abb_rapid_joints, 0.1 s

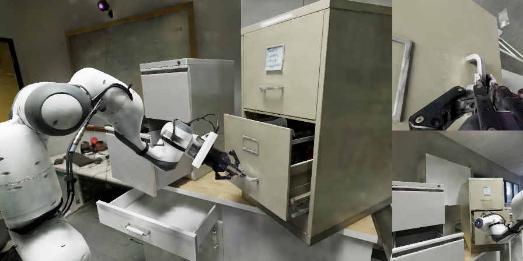R joints -6 -5 -6 -130 -79 124 -1, 537 -278 225, 21 -85 -48, -53 32 -79, 12. Camera -168 -551 589, 81 54 -24, 54 -84 -5
MoveAbsJ [-5.6,-4.6,-5.5,-129.7,-78.6,124.1,-1.0], vmax, fine, tool0;
g_MoveTo 11.7;

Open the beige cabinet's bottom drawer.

MoveAbsJ [-3.7,-12.7,-3.3,-138.8,-76.1,119.4,0.1], vmax, fine, tool0;
g_MoveTo 0.0;
